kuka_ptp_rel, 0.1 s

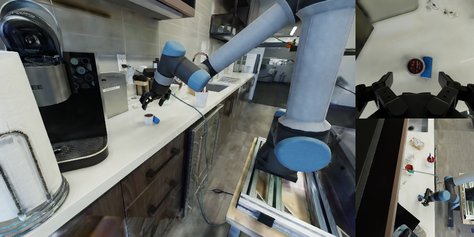R joints -175 -82 123 -159 -100 17, 551 137 104, 49 -13 -86, -26 -97 0, 85. Camera 108 650 334, 46 -79 -40, -85 -52 5

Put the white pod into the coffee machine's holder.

PTP_REL {A1 -0.07, A2 0.74, A3 -0.07, A4 -0.75, A5 0.05, A6 -0.07}
GRIP(80.0)
